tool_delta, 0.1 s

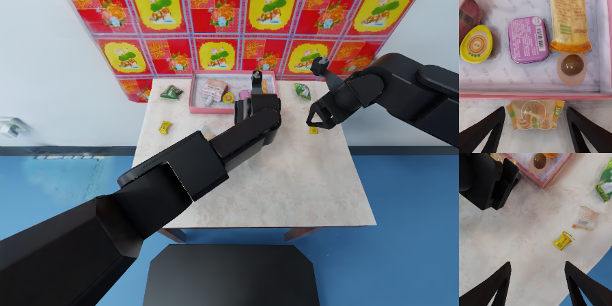R 231 397 334, -22 94 26, 77 0 63, 61. L 79 495 414, -1 84 54, 100 0 2, 70. Base. Camera 518, 1 87 49, 100 -2 0

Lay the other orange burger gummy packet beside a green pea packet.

R500500500500500500501 L500500500500500500498
